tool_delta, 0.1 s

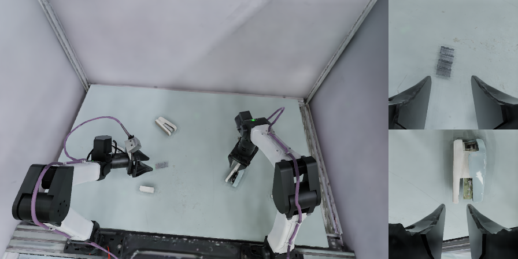R 186 866 387, -1 100 1, 80 2 -60, 28. L -165 874 400, 89 35 29, 37 -19 -91, 50. Camera 938, 2 84 54, 100 -2 0

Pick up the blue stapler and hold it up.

R500500500500500500499 L494492510492517530499
